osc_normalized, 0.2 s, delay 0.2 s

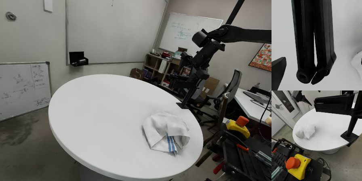R 396 355 264, 29 25 -92, -74 -56 -38, 86. Camera -250 537 371, 91 7 -42, 20 -94 27

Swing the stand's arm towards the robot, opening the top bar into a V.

[0.043, 0.003, -0.062, -0.011, -0.005, -0.009, -1.00]
